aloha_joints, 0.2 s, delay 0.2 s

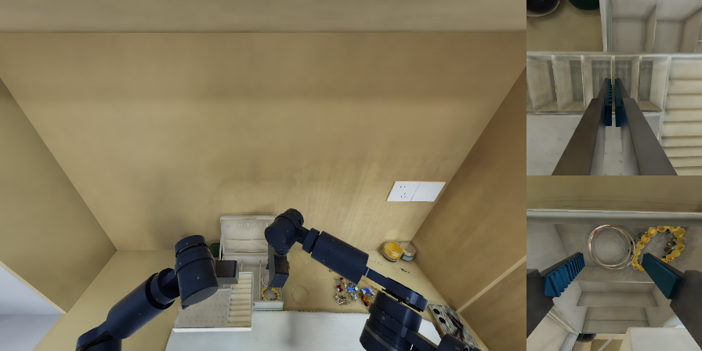R joints 154 -118 34 33 47 -83 -38, 520 -22 38, 0 21 -98, -100 -1 0, 70. L joints -112 -104 153 -104 0 120 -64, 469 154 92, 26 0 -97, 1 -100 0, 3. Torso joints 556. Base. Camera 145 1 716, 85 0 -52, 0 -100 0
[-1.961, -1.817, 2.670, -1.810, -0.007, 2.086, -1.124, 0.03, 2.690, -2.068, 0.589, 0.573, 0.814, -1.445, -0.659, 0.76, 0.556, 0.000, 0.000, 0.000]

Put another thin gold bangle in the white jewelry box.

[-1.961, -1.817, 2.670, -1.810, -0.007, 2.087, -1.124, 0.00, 2.739, -2.036, 0.625, 0.700, 0.827, -1.568, -0.605, 0.75, 0.556, 0.000, 0.000, 0.000]
